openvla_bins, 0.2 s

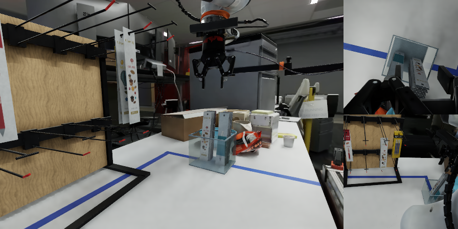R 137 -94 580, -3 100 -4, -94 -1 35, 53. Camera 267, -2 -99 -13

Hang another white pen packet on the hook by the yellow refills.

126 139 143 126 145 131 157
